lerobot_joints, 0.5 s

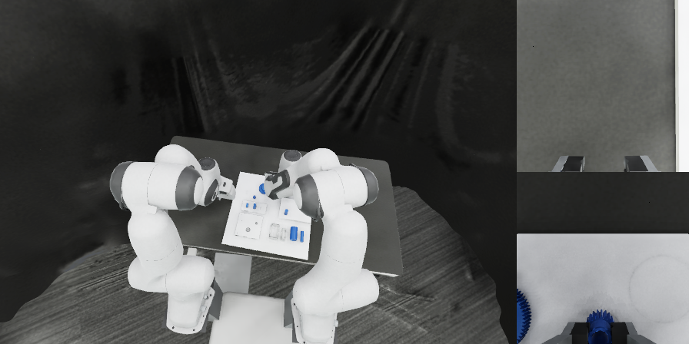R joints 14 26 2 -134 -2 160 67, 492 -104 45, 1 1 -100, -8 -100 -1, 14. L joints 3 12 -6 -155 6 167 41, 402 221 63, 0 0 -100, -9 -100 0, 25. Camera -155 -14 1215, 53 3 -85, 10 -100 2
{"right_j1.pos": 14.4, "right_j2.pos": 25.5, "right_j3.pos": 2.0, "right_j4.pos": -133.8, "right_j5.pos": -1.8, "right_j6.pos": 159.8, "right_j7.pos": 67.4, "right_grip.pos": 18, "left_j1.pos": 3.1, "left_j2.pos": 11.9, "left_j3.pos": -5.8, "left_j4.pos": -154.7, "left_j5.pos": 6.0, "left_j6.pos": 166.6, "left_j7.pos": 41.5, "left_grip.pos": 33}

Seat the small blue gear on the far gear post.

{"right_j1.pos": 20.6, "right_j2.pos": 30.1, "right_j3.pos": 2.4, "right_j4.pos": -119.6, "right_j5.pos": -1.9, "right_j6.pos": 149.5, "right_j7.pos": 74.0, "right_grip.pos": 1, "left_j1.pos": 3.1, "left_j2.pos": 11.9, "left_j3.pos": -5.8, "left_j4.pos": -154.7, "left_j5.pos": 6.0, "left_j6.pos": 166.6, "left_j7.pos": 41.5, "left_grip.pos": 32}
